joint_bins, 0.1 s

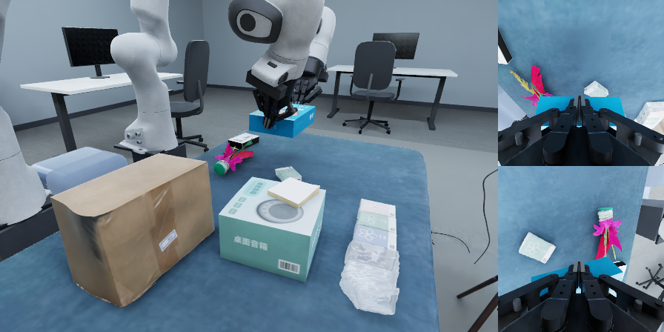R joints 51 28 -20 -99 38 113 68, 476 173 172, -32 30 -90, -92 12 37, 1. L joints 4 15 22 -119 -34 109 -84, 494 369 172, -6 -54 -84, 99 -11 -1, 1. Camera 751 -520 373, -40 82 -41, 90 44 1

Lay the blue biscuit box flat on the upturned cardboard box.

128 126 127 125 127 128 127 0 126 124 126 124 127 129 126 0
